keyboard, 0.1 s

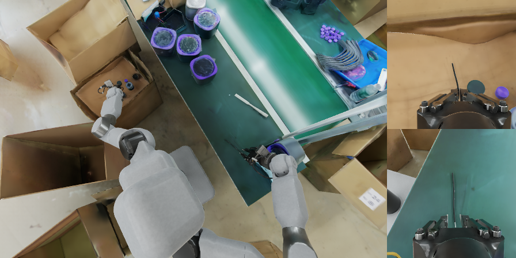R 269 1095 121, -35 89 29, 64 0 77, 23. L -617 1430 672, -35 74 57, 85 -1 53, 3. Camera 1133, 0 97 22, 100 0 0

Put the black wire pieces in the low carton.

L> f5 x3
